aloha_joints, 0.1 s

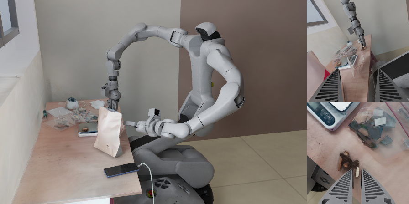R joints 26 -61 -135 -99 98 -57 -1, 207 -334 18, 7 4 -100, 53 -85 0, 22. L joints 57 74 60 -90 -33 -43 -41, 196 106 118, 22 -92 -32, -89 -5 -46, 103. Base. Camera 664 1619 834, -34 -88 -34, -93 36 0
[0.996, 1.295, 1.050, -1.563, -0.581, -0.745, -0.710, 0.86, 0.459, -1.059, -2.356, -1.732, 1.706, -1.002, -0.021, 0.19, 0.000, 0.000, 0.000]

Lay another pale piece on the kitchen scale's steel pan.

[0.996, 1.295, 1.050, -1.563, -0.581, -0.745, -0.710, 0.87, 0.459, -1.059, -2.356, -1.732, 1.706, -1.001, -0.021, 0.02, 0.000, 0.000, 0.000]
